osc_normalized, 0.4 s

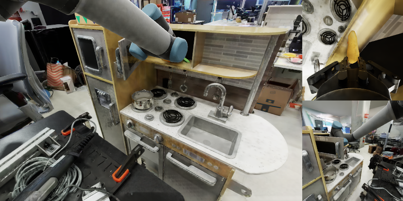R 946 61 351, 71 -6 -70, 57 64 52, 31. Camera 260 -327 581, 64 54 -55, 63 -77 -3

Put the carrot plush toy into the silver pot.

[-0.024, -0.010, 0.007, 0.003, -0.001, 0.011, 1.00]
